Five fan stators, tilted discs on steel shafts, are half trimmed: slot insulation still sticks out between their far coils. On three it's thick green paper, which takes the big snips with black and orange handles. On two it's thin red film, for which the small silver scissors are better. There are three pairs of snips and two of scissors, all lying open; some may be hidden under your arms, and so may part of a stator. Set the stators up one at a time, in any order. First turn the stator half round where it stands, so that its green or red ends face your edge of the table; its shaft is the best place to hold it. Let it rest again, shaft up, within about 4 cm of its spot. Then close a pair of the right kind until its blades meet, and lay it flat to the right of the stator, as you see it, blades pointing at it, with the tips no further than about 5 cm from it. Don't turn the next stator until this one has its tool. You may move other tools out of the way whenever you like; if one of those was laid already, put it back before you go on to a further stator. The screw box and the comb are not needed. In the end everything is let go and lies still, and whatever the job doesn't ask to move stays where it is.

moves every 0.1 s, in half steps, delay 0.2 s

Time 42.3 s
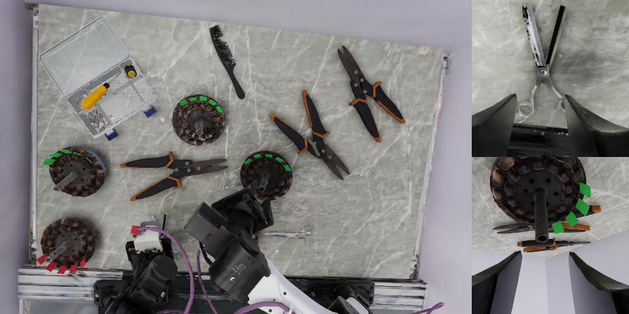C598 R527665210525594523445494583050 L463693167496594533600502508052

L502508498488502501500
L502514498478504500500
L506526499470506499500
L510532503469506495500
L519524510481506490500
L524516518495504486500
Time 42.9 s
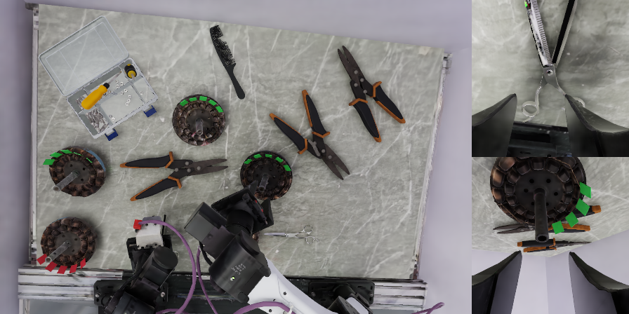C598 R527665210525594523445494583050 L461699164491598517600508505052

L524510518501504486500
L517514513501502490500
L510514505499500492500
L506514499497498494500
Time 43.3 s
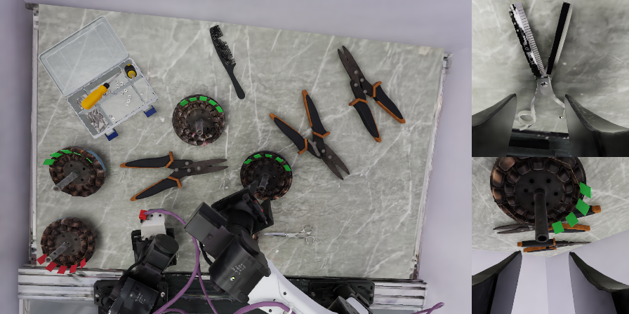C598 R527665210525594523445494583050 L463701166495598517600504503052

L506506499497498494500
L506504499497498494500
L506504499497498494500
L506504499497498494500
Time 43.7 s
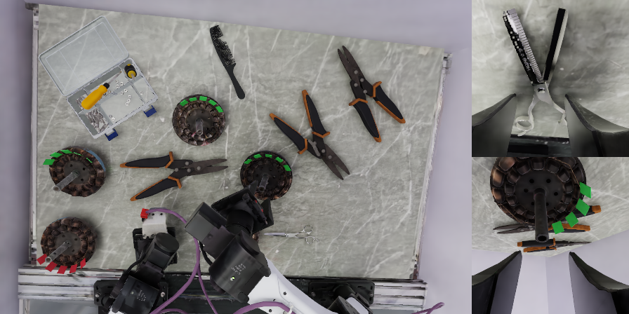C598 R527665210525594523445494583050 L463702166496598517600504502052

L506504499498498496500
L506504499
L506504499
L504504500
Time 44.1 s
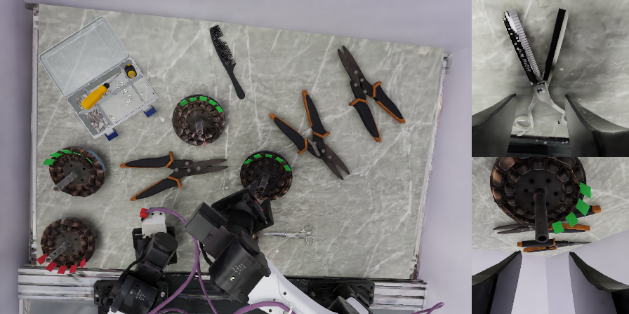C598 R527665210525594523445494583050 L463702166497598517600503503052

L504502500498498498492
L504500500498498498492
L504500500498498498460
L500498498498498500460
L498500498498498502466
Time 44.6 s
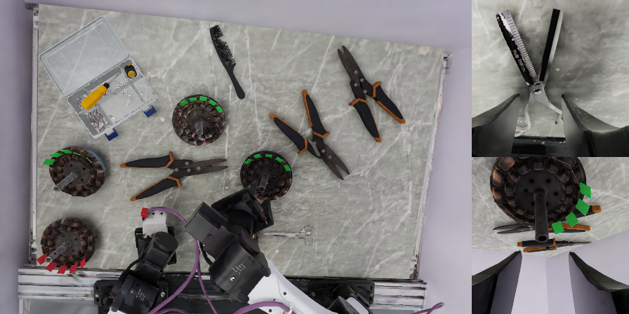C598 R527665210525594523445494583050 L464702166498599517600501502034

L496500498498498502486
L496500498498498502487
L496498498498498502487
L496482498
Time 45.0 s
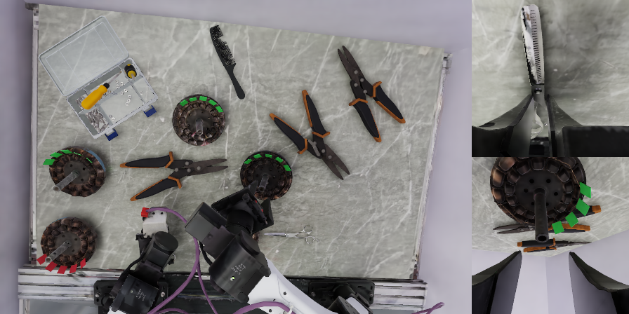C598 R527665210525594523445494583050 L465702166499599517600501503015

L496466498
L496468498
L498468500
L501474506
L501476508
L503478510
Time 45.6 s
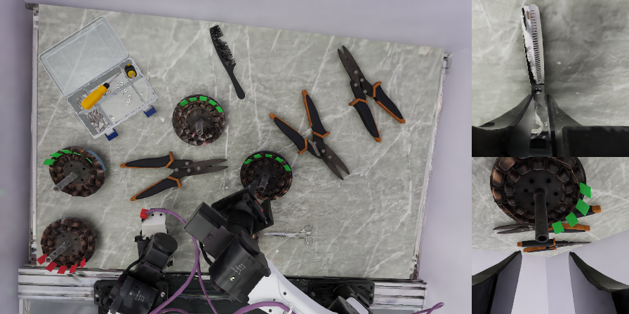C598 R527665210525594523445494583050 L464701165498599514600502503015

L503478512
L503480512
L501488506
L498496500
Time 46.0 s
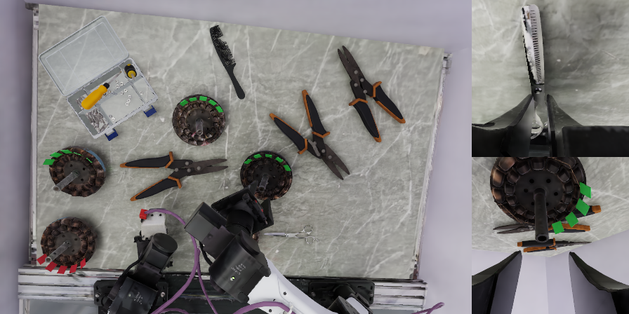C598 R527665210525594523445494583050 L464698166498599516600501503015

hold
hold
hold
hold
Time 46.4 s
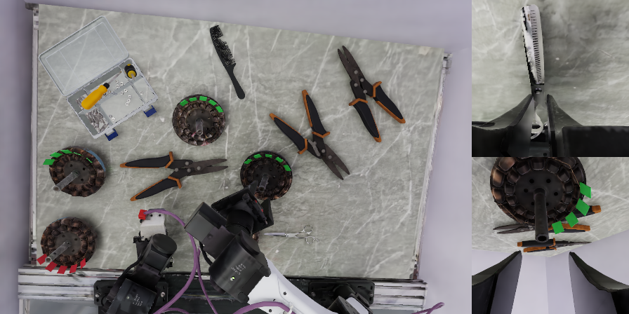C598 R527665210525594523445494583050 L464698166498599515600501503015

L500488502
L498476502500498500490
L493464507500482500490
L487458509498468498490
L470462505492434497490
L459468495488406497490
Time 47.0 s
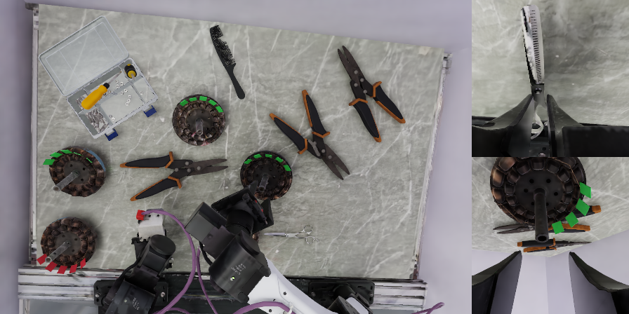C598 R527665210525594523445494583050 L463693168498599516599500513015

L449484488488382497490
L448496484490368499490
L448508484494366501490
L450518484496366504490
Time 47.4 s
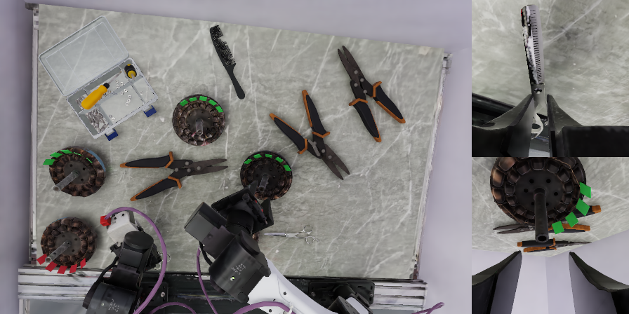C598 R527665210525594523445494583050 L457689169493599510582500557015

L456530482497382506490
L460540477495396506490
L470548479495424506490
L478554482496444504490
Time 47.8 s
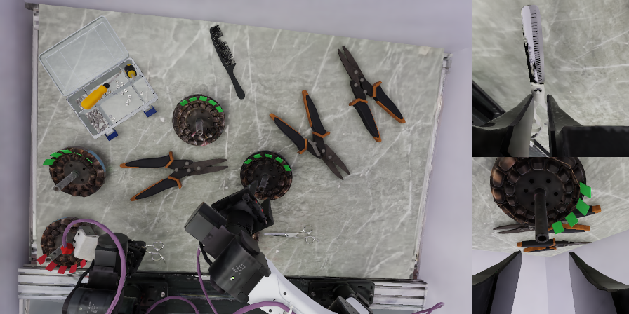C598 R527665210525594523445494583050 L450691169486599505535500594015

L487552487498468504490
L491550491498482502490
L495540492498490502490
L495536492498494502490
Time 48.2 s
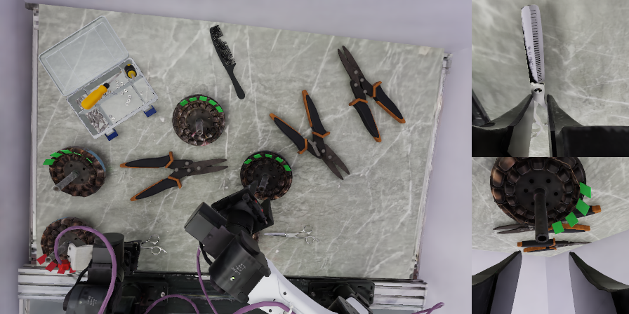C598 R527665210525594523445494583050 L448696168484599501513501599015

L497530490
L497526488
L497522486494500503490
L497520484494500503490
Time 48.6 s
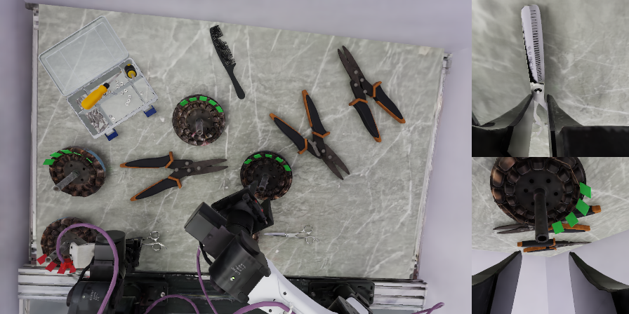C598 R527665210525594523445494583050 L448699169484599502511499599015

L496520482492500503490
L496518480492500503490
L496516482492500503490
L497508490
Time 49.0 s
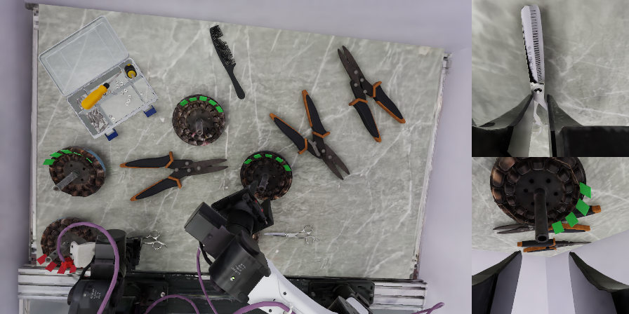C598 R527665210525594523445494583050 L447700168484599501511501599015

L500504496
hold
hold
hold
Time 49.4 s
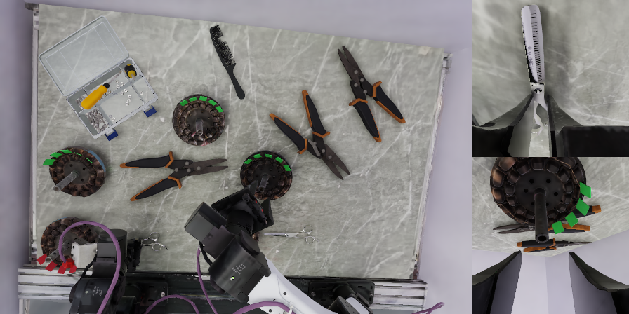C598 R527665210525594523445494583050 L447701167483599499511502599015

hold
L500500500500500500521
L500500500500500500521
L500500500500500500519
hold
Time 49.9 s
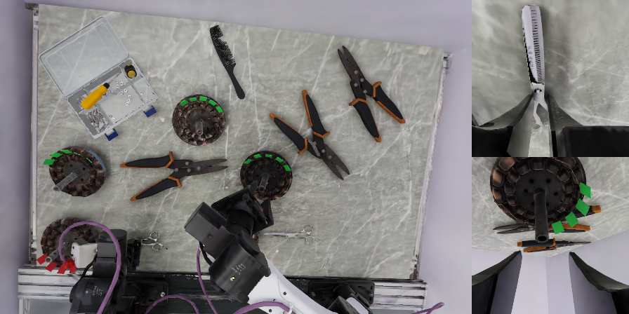C598 R527665210525594523445494583050 L447701167483599499510502599033

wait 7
R506512503496500500500 L496484500
R513522507492498501500 L494468501
R519544510490498501495 L490446505
R527564514486498497495 L487424513504498500500
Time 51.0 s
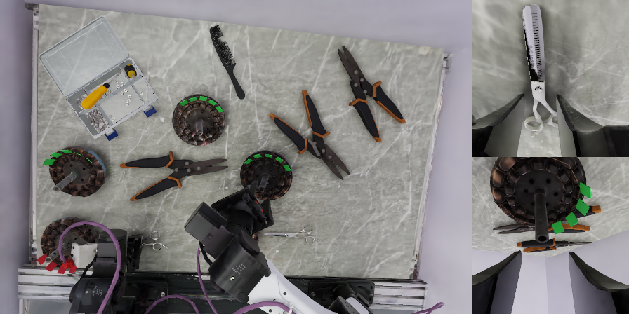C598 R527666210524594523445494583050 L447701167483599499510503599034

R527566514488498497494 L475412534508490497500
R517556515492498499500 L464412545510480495500
R511546509494498499500 L444412567513466489500
R506536505 L431410584517456483500
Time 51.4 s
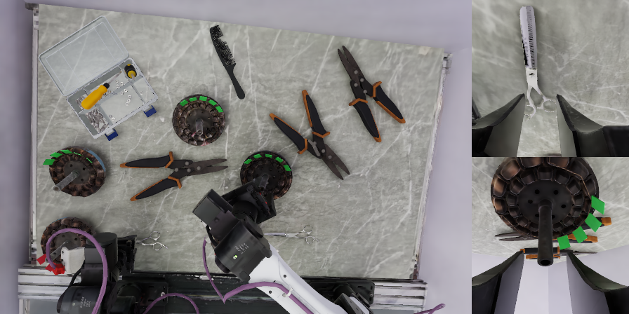C598 R531675212527595517445500584044 L442689173483598503500497600034

R506526503496498498492 L422410599520450476510
R508522501496498498492 L423408607524448472511
R508518499496498498487 L429412609525448470514
R510516499494498497492 L435414606525448468507
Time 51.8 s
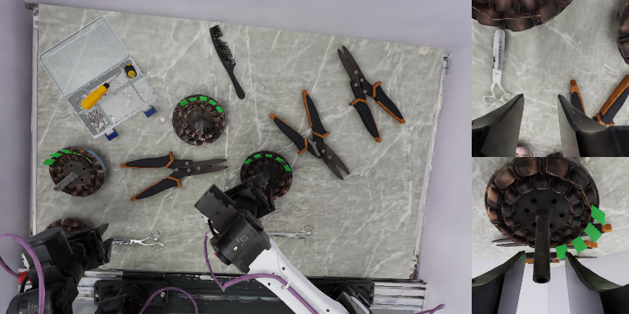C598 R531677213526595517445500584037 L429679186488599506474491596043

R510512499496498496465 L444422597521450470505
R510512499496498496470 L451428589520454470500
R508510499496500496482 L462442576518460472500
R508510499496500498485 L467452563516464475500
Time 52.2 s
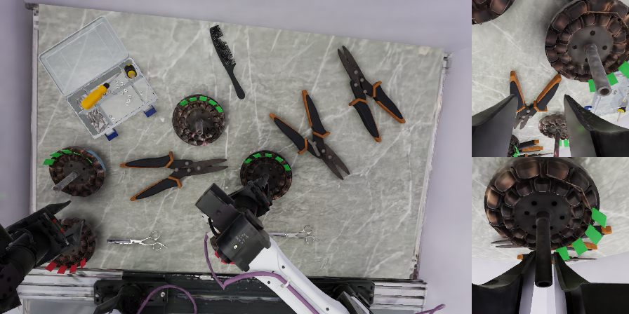C598 R531678213526595517445501583016 L417669201496599513448487584050

R508510499496500498484 L480472550512472479500
R508510499496500498484 L488486541511480483500
R514498505491500509490 L497496530509488487500
R523488510486500519490 L498496526509492493500
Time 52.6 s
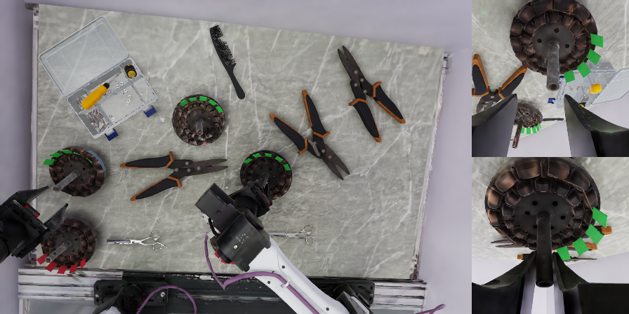C598 R531678213526595517444501583016 L412667209503599516434490574050

R531476515479502534490 L498490524512496495500
R538466519476504544490 L498488520510498497500
R529466514483514540490 L499488516510500497500
R517464507491524531490 L501488514508500497500
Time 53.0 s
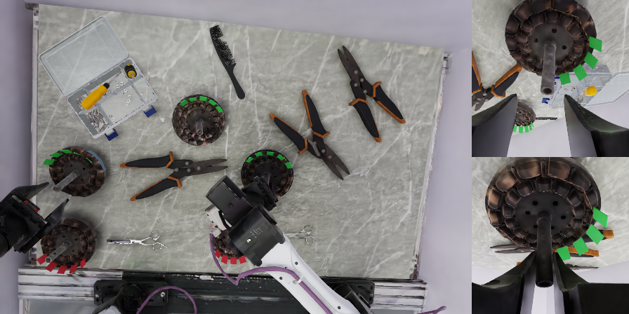C598 R535677215514599507446502584016 L412667210503599517432490573050

R500458498502558522490 L501488514508500497500
R491452493505590516490 L501488514508500495500
R492450495507624515490 L501490512508500497500
R492452497509644513490 L499490510506500497500
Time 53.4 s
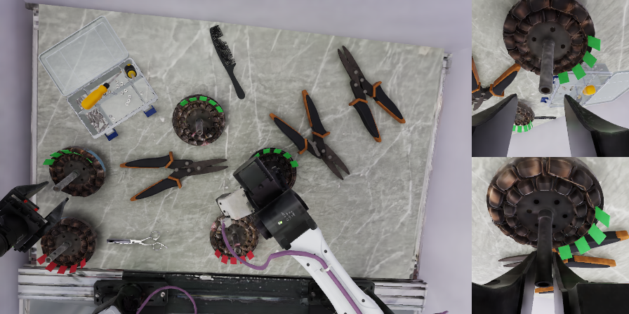C598 R538676217504600499470502595015 L412667211504598518432490573050

R497458492507658511490 L497490508
R501460488505664510490 L496492504
R499462486503668510490 L496494504
R495462486503668510490
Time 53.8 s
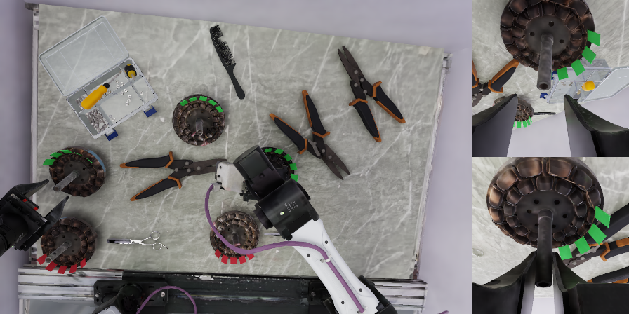C598 R538675217500600500530500596015 L412666212505598520432489572050

R491464489503668510490
R487464491503668510490
R485470493503668510490
R486474495503670510490
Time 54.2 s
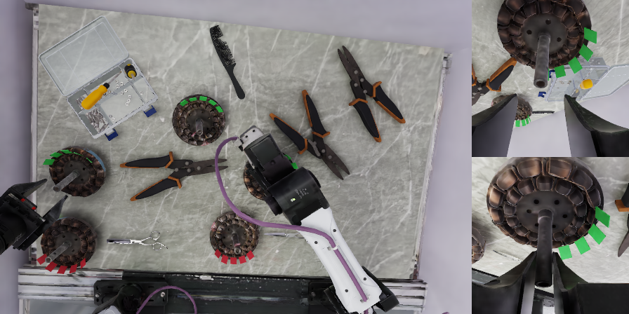C598 R539676216500600499588501548015 L412666212505598520432489572050

R486476495503668508490
R482474500505666508490
R480478502505648506490
R478480506506632505490
